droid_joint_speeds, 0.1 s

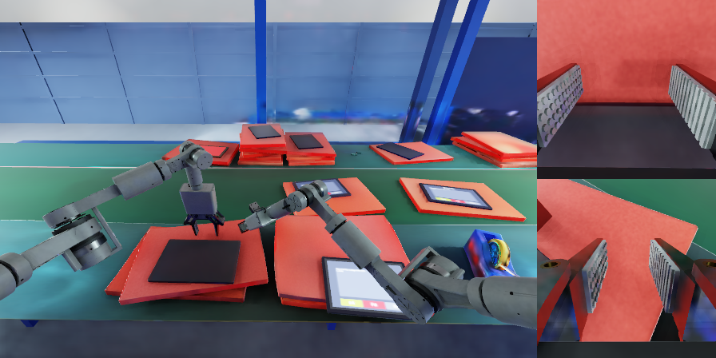R joints -43 104 78 -74 14 67 3, 674 71 99, 56 43 -71, 60 -80 -1, 32. L joints 10 87 -45 -44 -58 93 -44, 667 215 74, 10 0 -99, -2 -100 0, 64. Torso joints 77. Base. Camera 52 -2 638, 87 0 -50, 0 -100 0

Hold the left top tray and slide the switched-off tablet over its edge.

[0.10, 0.10, -0.01, 0.59, -0.15, -0.47, 0.01, 0.61, 0.00, -0.01, 0.00, -0.03, 0.00, -0.01, 0.00, 0.18, 0.000, 0.000, 0.000, 0.02]
